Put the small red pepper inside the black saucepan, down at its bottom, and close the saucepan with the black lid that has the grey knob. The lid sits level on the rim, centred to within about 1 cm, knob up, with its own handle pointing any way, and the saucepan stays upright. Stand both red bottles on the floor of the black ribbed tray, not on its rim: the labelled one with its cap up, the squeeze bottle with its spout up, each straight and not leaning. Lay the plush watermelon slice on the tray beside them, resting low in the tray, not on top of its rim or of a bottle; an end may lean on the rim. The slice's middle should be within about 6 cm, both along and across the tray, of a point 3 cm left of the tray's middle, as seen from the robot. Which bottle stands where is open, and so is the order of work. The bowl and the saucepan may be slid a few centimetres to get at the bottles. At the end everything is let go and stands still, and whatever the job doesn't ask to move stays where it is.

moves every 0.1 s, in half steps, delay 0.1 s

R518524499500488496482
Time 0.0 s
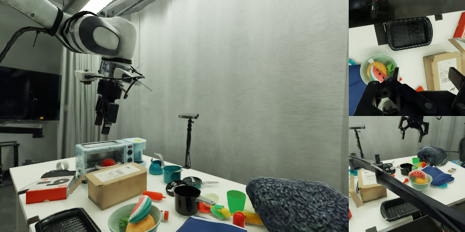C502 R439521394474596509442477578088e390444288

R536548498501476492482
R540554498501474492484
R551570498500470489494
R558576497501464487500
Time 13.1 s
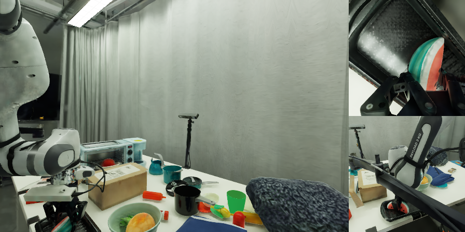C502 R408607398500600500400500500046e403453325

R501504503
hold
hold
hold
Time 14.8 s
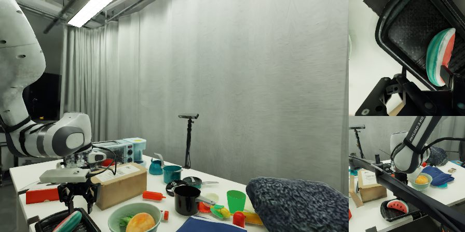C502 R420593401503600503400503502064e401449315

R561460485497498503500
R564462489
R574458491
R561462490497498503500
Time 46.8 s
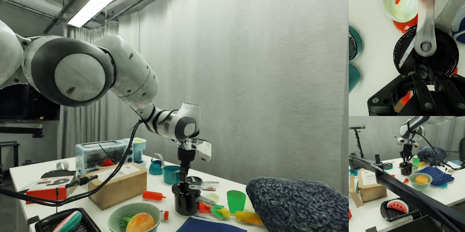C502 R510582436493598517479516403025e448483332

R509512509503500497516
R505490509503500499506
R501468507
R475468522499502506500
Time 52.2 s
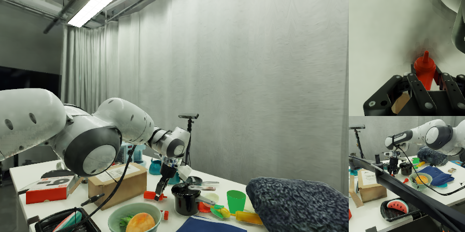C502 R482606455467594503475495403035e444516352

R489412471
R486422472
R485444474
R480470480
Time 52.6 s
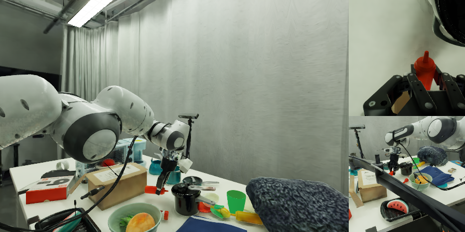C502 R483598454470595503475496403035e444509350

R480490487499500506490
R482496492501502507490
R484494497502502505490
R486492498502502505490
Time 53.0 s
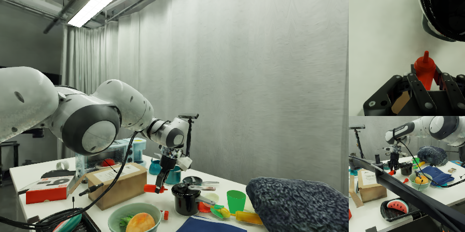C502 R482597452470595502476494403035e445505349

R487490499502502505490
R489490500
R493494501
hold
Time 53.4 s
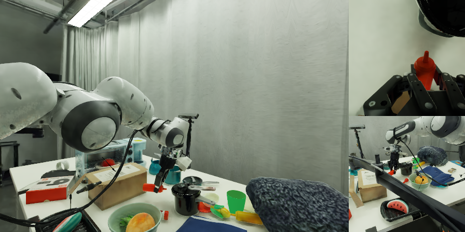C502 R481595452468595503475494403035e445503348

hold
R501504503
R501504503
R503502503
R503502503
R503502503
R503502503
R503502503
R503502503
R486494483489508495490
R469486460478518490490
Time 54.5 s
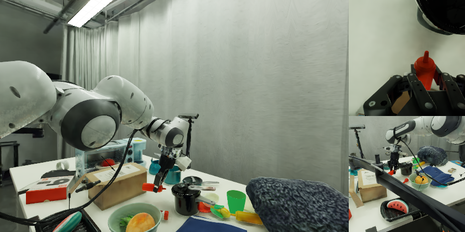C502 R480595451467594503474494404035e445502348

R454480440468526484490
R445474426460528478490
R446470415457530474490
R448470409453530473490
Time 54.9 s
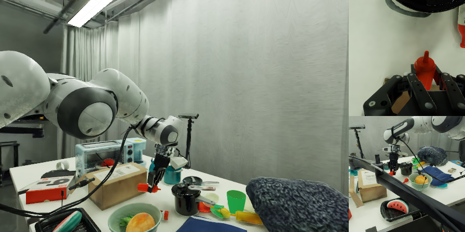C502 R473594447470595496461483409035e442496347

R451470402453530473490
R453472398450528474490
R456472397450528474490
R455472399450530474490
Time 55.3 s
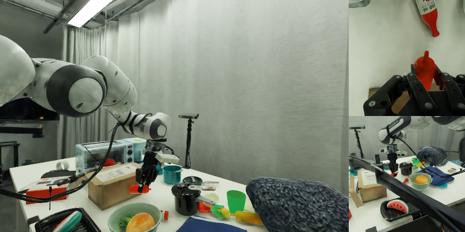C502 R465591438476595481445470422035e436488347

R455470404452530475490
R455470404452530475490
R456468406452528475490
R458468407452528475490
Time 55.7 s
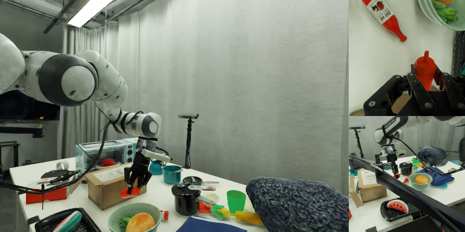C502 R457589428479591464430461440035e430484348

R457468409452528475490
R456468411453528473490
R457468413453528473490
R457468413453528473490
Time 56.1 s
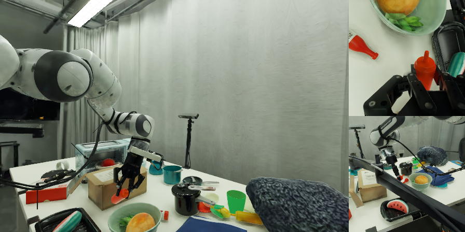C502 R448587417480583448418456462035e426482349

R455468414454528475490
R455468414454530475490
R451468417456532476490
R447468417455532478490
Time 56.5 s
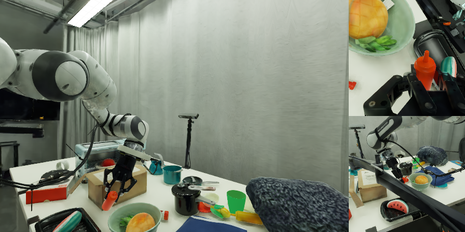C502 R441585407479573435410460484035e423482351

R444468419455532478490
R443468420455532478490
R443470422457532479490
R443470422457532479490
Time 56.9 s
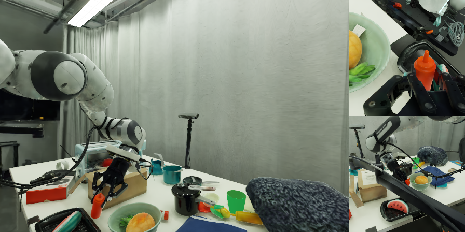C502 R433583397473561425406468508035e422482352

R443472420454532480490
R443470420454532480490
R460472441467522485490
R462476446470520484490
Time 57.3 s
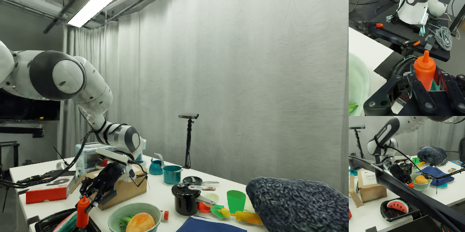C502 R425582388465548419407479529035e421482352

R465476450472518485490
R463474451472518485490
R472474459476514490490
R477480464480510491490
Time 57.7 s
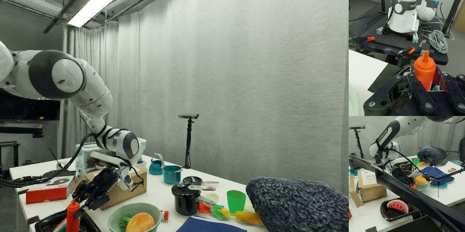C502 R420583382459540418409488540035e421482352

R481484470484508493490
R483486473484508493490
R485488476485506494490
R486490476485506494490
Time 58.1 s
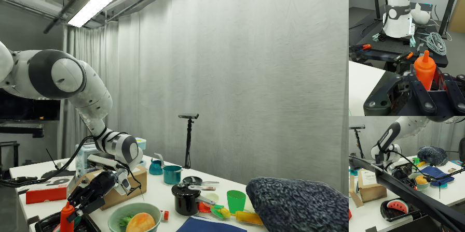C502 R418584379456536418411493545035e421482352

R486492478485506494490
R485496480485506494490
R489494484489504495490
R492492488491502496490
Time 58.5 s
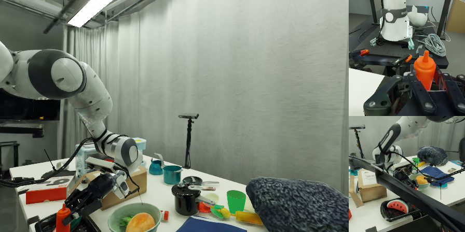C502 R416584377453533418413497549035e421482352

R497492492493500495490
R496492494495500496490
R497492497
R497492497
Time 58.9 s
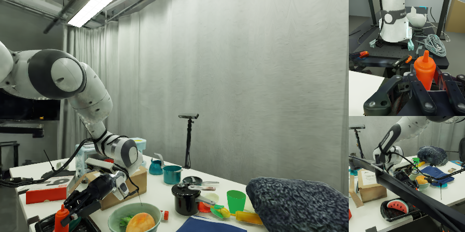C502 R416584376453532418413498549035e421482352

R497490497
R497490497
R498490495
R500490496
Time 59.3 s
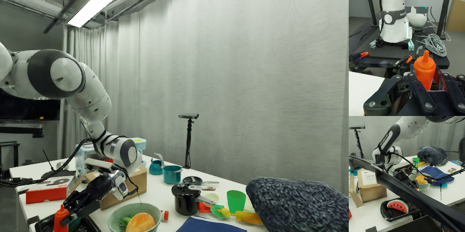C502 R415584376454532418413500549035e420482352

R502492496
R501494498
R501496498
hold
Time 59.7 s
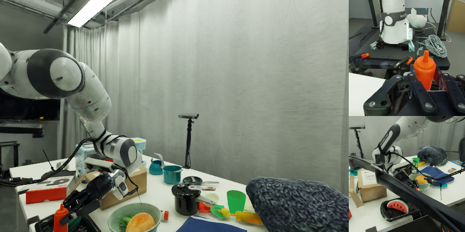C502 R416583376454532417413501549035e420482352

hold
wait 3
R499518502
R501534503
R501548503
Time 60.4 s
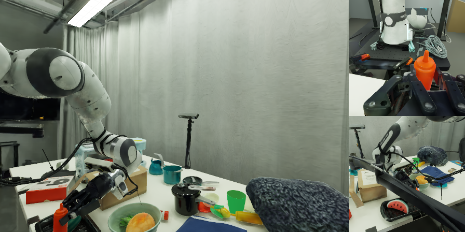C502 R415583375454531417413501549035e420482352

R502560505
R504560506
R503556508
R506544511
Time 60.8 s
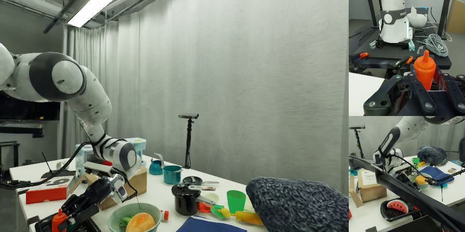C502 R415588374453530417413501549035e420484353

R507536514
R507530514
R509528515
R508526517504498500520
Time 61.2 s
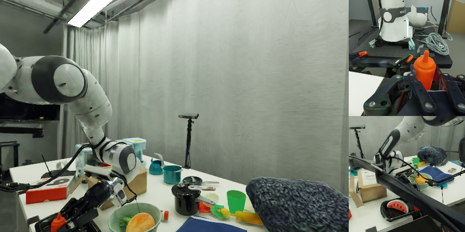C502 R415589374453530417413501549035e421485354

R508526517504498500520
R508524517504498500520
R508524517504498500514
R517504531503498499505
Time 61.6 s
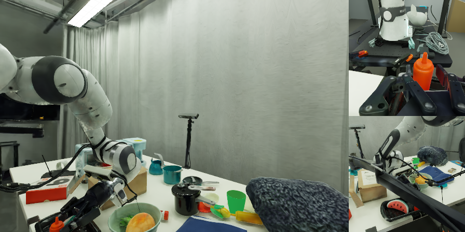C502 R415590375453531417413501550053e421485354

R526484546
R541472562506506487500
R551464568507514475500
R557468569509520465477
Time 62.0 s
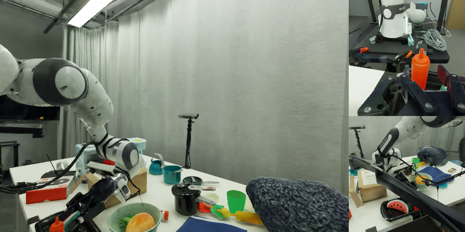C502 R418588380453535419414502551055e421486354

R557470564511524461477
R556476562512526457479
R554486561516528454489
R554492561516528454500
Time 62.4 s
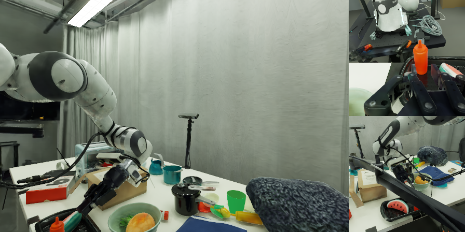C502 R427584389453548426422515560032e421483353

R555494559516526454500
R555496559514526454500
R555500559515526452500
R557502560515526452500
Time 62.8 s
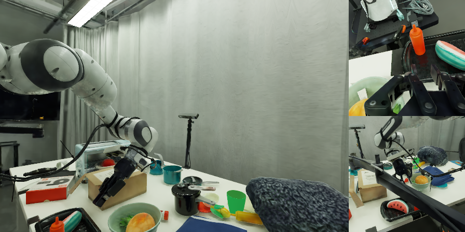C502 R436582398456563437436527572032e421479350

R557502558515526452500
R559504554514524454500
R561506551514524454500
R561508549515524452500
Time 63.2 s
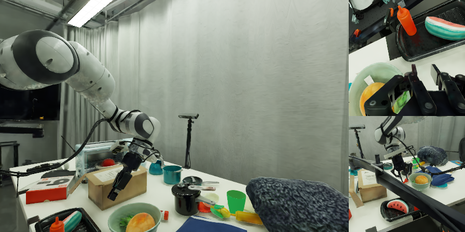C502 R444582407463577448454533582032e419476348

R565510546513522451500
R565514542511522450500
R565516540511522450500
R564522537511522450500
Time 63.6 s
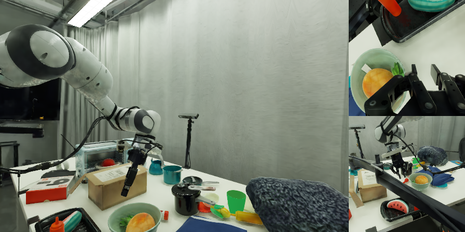C502 R455584416477589460476535591032e417475348

R565526535511522450500
R561530529510520452500
R554532522508516458500
R544532515507512464500
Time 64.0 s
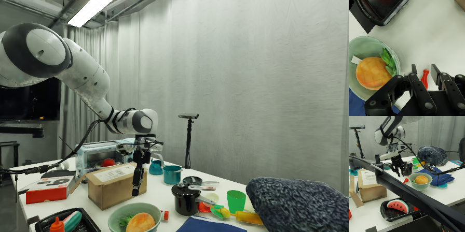C502 R464587422492594468496532595032e415474348

R532534507505510469500
R523534502503508473500
R518532499503504477500
R514530498503502479500
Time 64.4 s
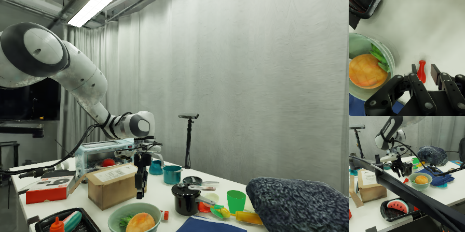C502 R467591424500596471506529596032e413474349

R514528498502502481500
R513526495501500483500
R512524497501500483500
R512522497500500485500
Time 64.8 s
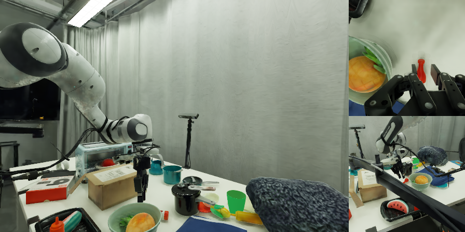C502 R468594424505596473511527596032e412474349

R510516498499498488500
R509512500500496491500
R508510501499494493500
R508510501499494493500
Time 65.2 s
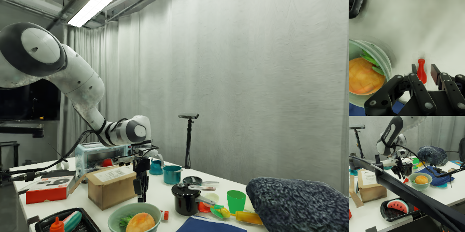C502 R469595423507596473514526596032e411474349

R506508501499494493500
R506508501499494493500
R504508500498494495500
R503506499
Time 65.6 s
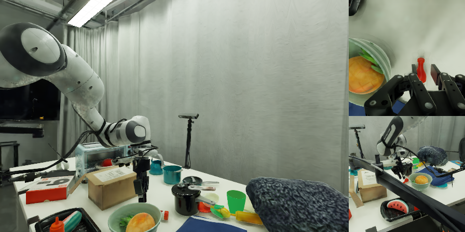C502 R469596423509596473513526596032e411474350

R503504499
hold
hold
hold
